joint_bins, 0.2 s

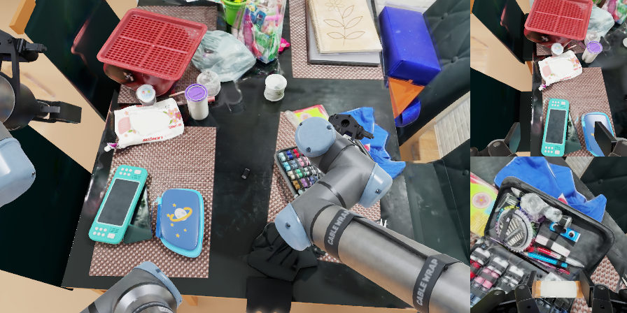R joints -47 -91 -128 -56 64 77, 459 -228 96, 24 -38 -89, -57 -80 18, 55. L joints -45 -54 -110 -86 71 42, 372 368 409, 45 -1 -89, -1 -100 1, 88. Camera -1 12 978, 48 3 -88, 6 -100 0

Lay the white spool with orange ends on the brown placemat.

118 157 101 153 147 69 42 128 128 128 128 128 128 255
